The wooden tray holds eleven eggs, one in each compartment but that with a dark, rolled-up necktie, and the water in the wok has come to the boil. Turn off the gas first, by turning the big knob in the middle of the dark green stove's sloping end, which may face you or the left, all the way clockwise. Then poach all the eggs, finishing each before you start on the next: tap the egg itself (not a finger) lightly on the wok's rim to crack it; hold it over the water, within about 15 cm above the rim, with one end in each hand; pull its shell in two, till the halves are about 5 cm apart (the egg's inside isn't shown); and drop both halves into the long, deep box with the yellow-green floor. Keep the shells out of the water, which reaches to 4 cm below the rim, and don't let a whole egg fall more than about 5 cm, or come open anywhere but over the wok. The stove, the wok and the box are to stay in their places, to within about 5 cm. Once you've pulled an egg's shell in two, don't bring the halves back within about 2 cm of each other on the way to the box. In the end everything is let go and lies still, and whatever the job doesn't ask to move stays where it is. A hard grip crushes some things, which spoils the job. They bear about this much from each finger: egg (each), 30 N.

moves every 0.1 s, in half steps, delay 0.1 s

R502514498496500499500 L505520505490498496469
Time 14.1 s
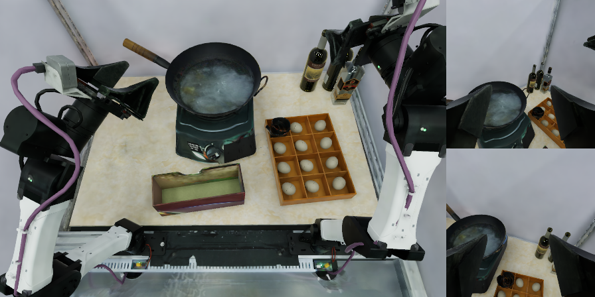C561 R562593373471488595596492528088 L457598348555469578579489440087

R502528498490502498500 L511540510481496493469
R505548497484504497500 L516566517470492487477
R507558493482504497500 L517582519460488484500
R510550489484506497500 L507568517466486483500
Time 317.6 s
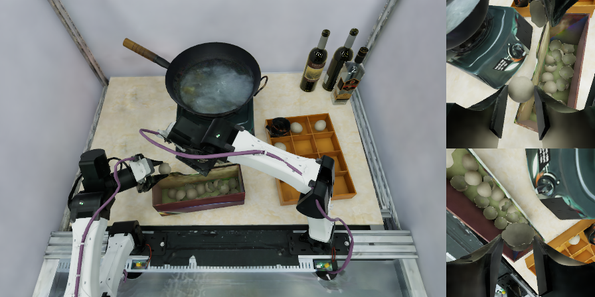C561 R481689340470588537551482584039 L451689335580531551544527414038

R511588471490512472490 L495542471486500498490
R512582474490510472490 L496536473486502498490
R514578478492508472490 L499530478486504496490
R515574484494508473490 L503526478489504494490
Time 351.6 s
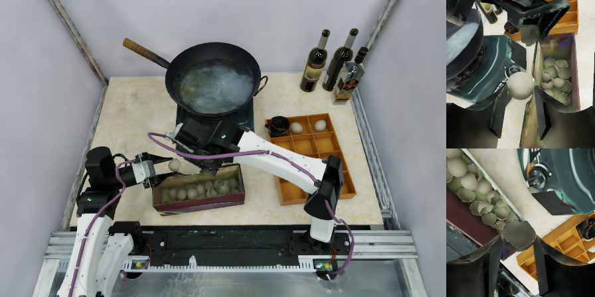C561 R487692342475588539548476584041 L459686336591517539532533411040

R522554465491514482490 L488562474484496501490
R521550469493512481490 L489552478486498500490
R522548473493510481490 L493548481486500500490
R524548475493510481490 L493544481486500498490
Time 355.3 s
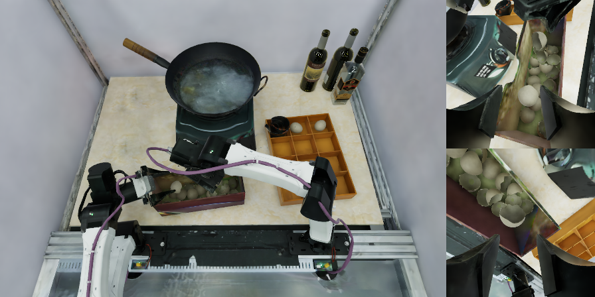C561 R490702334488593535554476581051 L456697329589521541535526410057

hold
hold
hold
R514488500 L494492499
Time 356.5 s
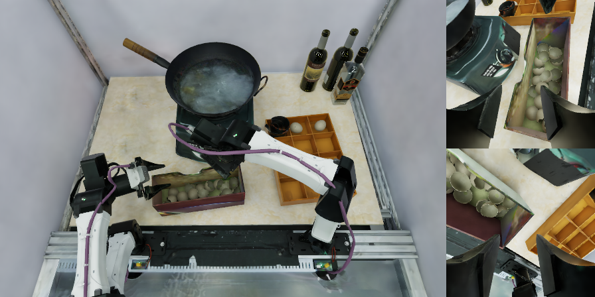C561 R503696342490592538569479569051 L454691333589522540535524409057

R572524534493540505500 L519440562513508496500
R563518526493536505500 L517442559513506496500
R566518533495540507500 L516442567515504496500
R563518536496540510500 L515442573517502497500
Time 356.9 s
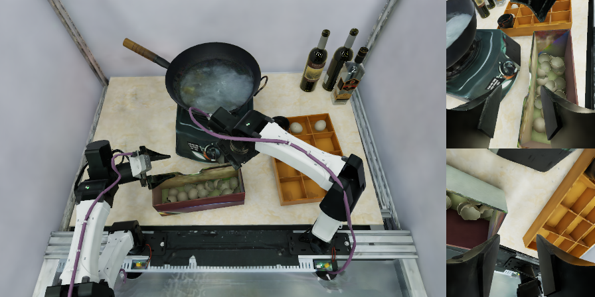C561 R513699349497593536581481555051 L457687339592519534529524407057

R558522529495536507500 L514444567516502499500
R565522535495538507500 L515444571518502499500
R565520539494538509500 L515444573518502499500
R559522534495534507500 L514446565518502499500
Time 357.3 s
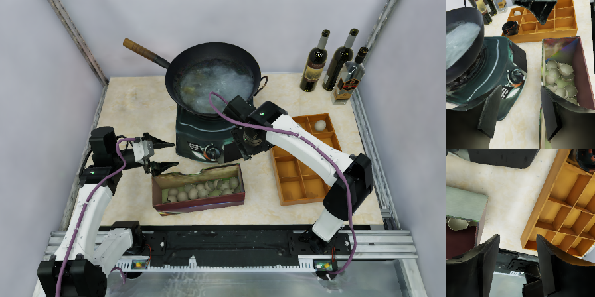C561 R523700355501594535591485539051 L460684347594516530526524406057

R565524537495538507500 L515444569518502499500
R565524537497538508500 L515446569519502497500
R561526534495536507500 L516448567519502497500
R567528539495536507500 L517450570519502497500
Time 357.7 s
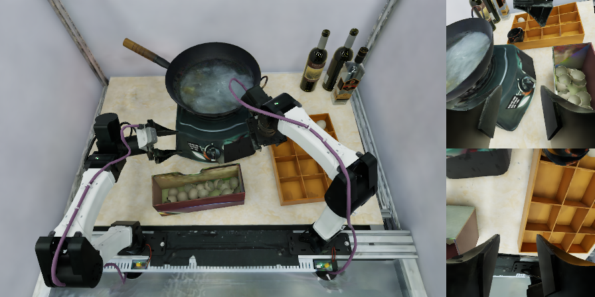C561 R533702362505594533597488521051 L463680356595514527523527406057

R566530541495536507500 L517450570519504497500
R564534541493534507500 L518450568519504497500
R566540545493536507500 L519452570517504497500
R565544547491538507500 L520454568517506497500
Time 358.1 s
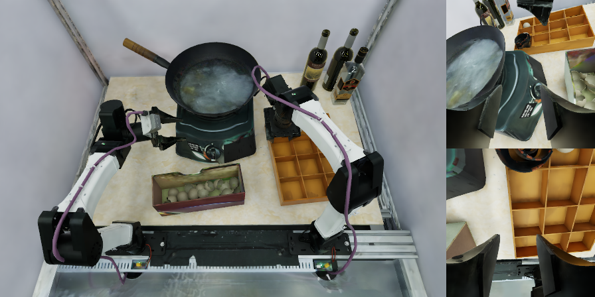C561 R545703369508594532600491503051 L466677366596512525521530407057

R561540548493536507500 L522454564517508495500
R563534550494536509500 L522456566517508495500
R562526556496538510500 L523458562517508495500
R560524556498536510500 L523458560517510495500
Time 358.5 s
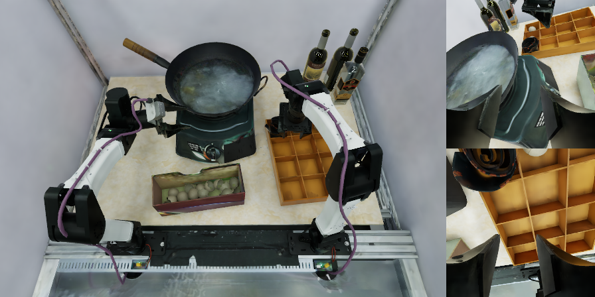C561 R557708375511596526598493484051 L469675375597509523519533407057

R562526556498538510500 L523458560517510495500
R563532550494538509500 L525462563517510495500
R561530548495536507500 L523464560515510494500
R563530548495538507500 L525468561515510494500
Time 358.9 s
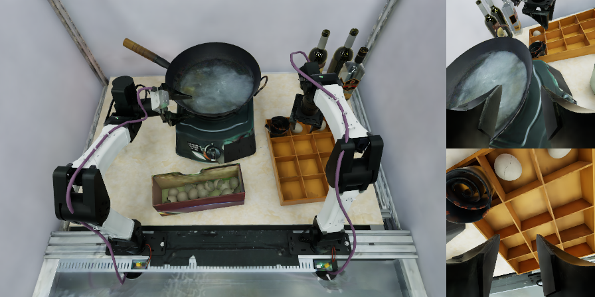C561 R567710384513596524594496466051 L472674385598506519515536408057

R566532543493538509500 L523468562515510494500
R563532536493538509500 L523468560515510494500
R565536535491538509500 L523470560515510494500
R562538528489538508500 L523472558513510494500
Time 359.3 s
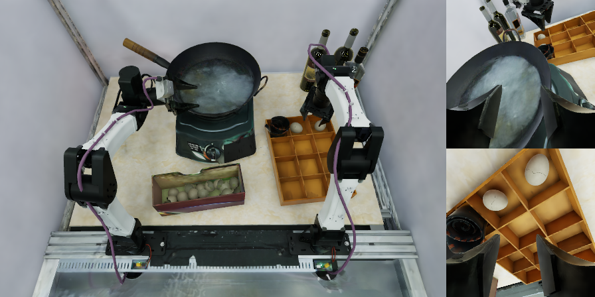C561 R579713393515596522586499449051 L476673394599504515512539409057

R554536527489534508500 L522474554513508494500
R540532516489528508500 L516474541513506496500
R526538504489522508500 L513476534511506496500
R515542496489516506500 L511472532511504498500
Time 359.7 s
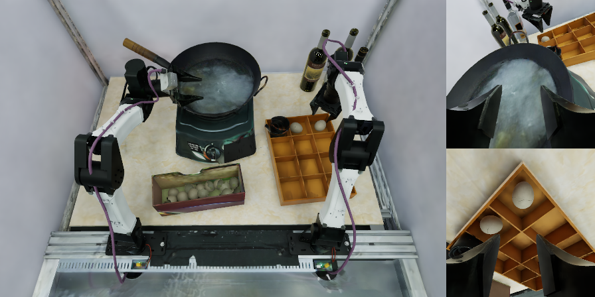C561 R588716400516597519577500436051 L479673402599501511509541409057

R509544493491512507500 L511472532511504498500
R509546495491510505500 L511478530509504497500
R509544497493510505500 L510482524507502497500
R508546499493508505500 L509484522507502497500
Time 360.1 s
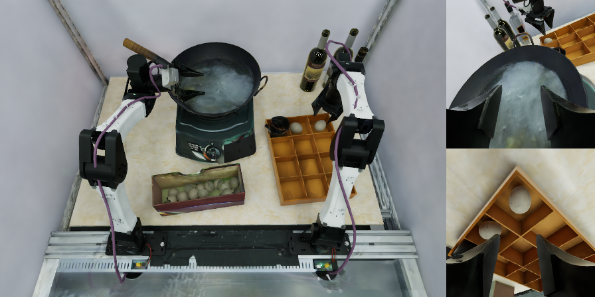C561 R590719400515597517574500433051 L480672406600500508508544410057

R508548499493508505500 L507482521506502499500
R509550497491508505500 L507478521508502499500
R509550497491508503500 L507478521508500499500
R505544495491506503500 L506484515
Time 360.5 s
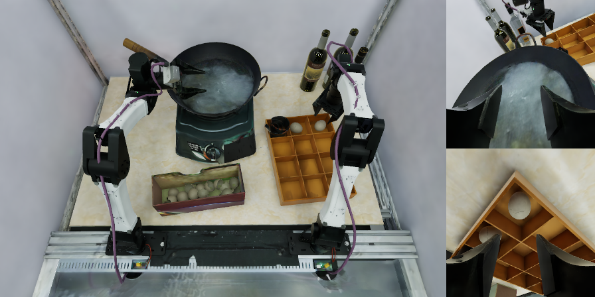C561 R591721401515597516572500431051 L481672408600499507506545411057

R503538494493506503500 L504488513
R501532492493504503500 L502488511
R502530490493504503500 L500486510
R502530488491504503500 L500486510
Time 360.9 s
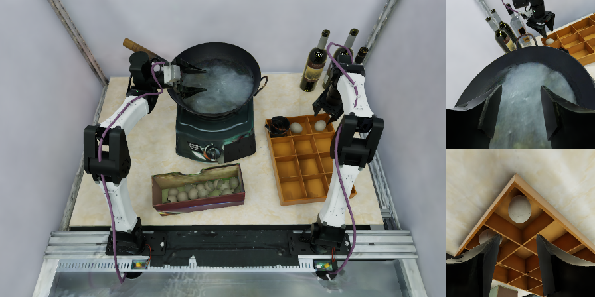C561 R591722402515597516572501430051 L482672409600499506506545411057

R502530488491504503500 L500486510
R502528488491504503500 L501488508
R500524490493502503500 L499496506
R499514496 L499502504
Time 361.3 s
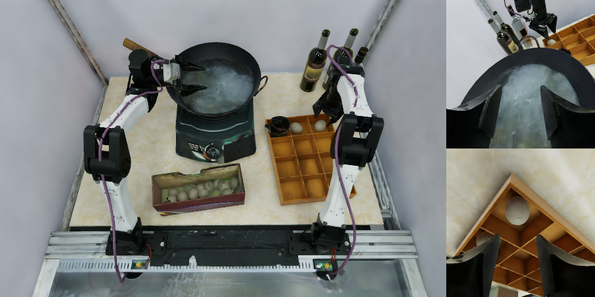C561 R592725400515598514571499429051 L482670409600499506506547412057

L499504504
R499496504
R499496504
R500496502
